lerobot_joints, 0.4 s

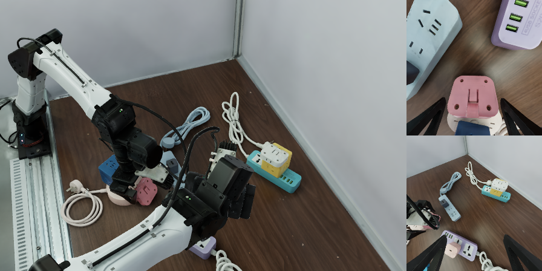R joints 27 100 83 -26 -25 -17, 401 -120 203, 40 66 -63, 83 -56 -5, 92. L joints -55 118 88 -52 -3 -11, 249 62 40, 11 -9 -99, -68 -73 -1, 91. Camera 185 -572 896, 24 64 -73, 94 -35 0
{"right_j1.pos": 26.8, "right_j2.pos": 100.3, "right_j3.pos": 82.9, "right_j4.pos": -26.2, "right_j5.pos": -24.6, "right_j6.pos": -17.2, "right_grip.pos": 98, "left_j1.pos": -54.7, "left_j2.pos": 118.0, "left_j3.pos": 88.1, "left_j4.pos": -52.3, "left_j5.pos": -2.5, "left_j6.pos": -11.4, "left_grip.pos": 97}

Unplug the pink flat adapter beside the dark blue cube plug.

{"right_j1.pos": 26.8, "right_j2.pos": 100.3, "right_j3.pos": 82.9, "right_j4.pos": -26.2, "right_j5.pos": -24.6, "right_j6.pos": -17.2, "right_grip.pos": 99, "left_j1.pos": -54.5, "left_j2.pos": 117.5, "left_j3.pos": 86.0, "left_j4.pos": -46.7, "left_j5.pos": -3.1, "left_j6.pos": -11.5, "left_grip.pos": 98}
